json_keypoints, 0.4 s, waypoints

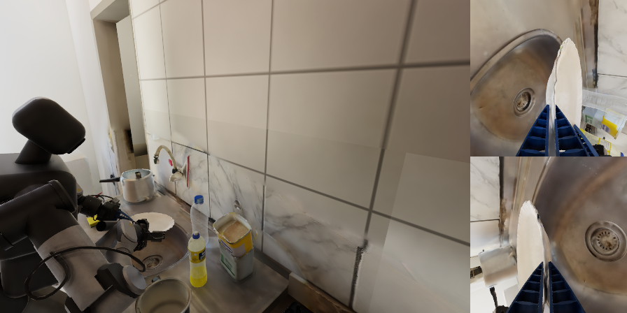R 322 17 60, 60 58 -55, -40 -38 -83, 6. L 299 173 62, 73 -38 -56, 48 -29 83, 6. Camera 16 -883 698, 66 69 -30, 73 -69 0
{"right": {"points": [249.9, -52.8, 126.0, 326.7, 22.2, 70.8, 316.3, 12.2, 49.0]}, "left": {"points": [211.1, 218.8, 129.3, 305.5, 169.7, 72.4, 293.1, 177.1, 51.1]}}

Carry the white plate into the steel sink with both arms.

{"right": {"points": [230.0, -89.9, 80.5, 287.1, -29.2, -6.3, 273.5, -37.2, -18.6]}, "left": {"points": [230.0, 181.6, 81.2, 286.7, 120.9, -6.0, 273.0, 128.9, -18.2]}}
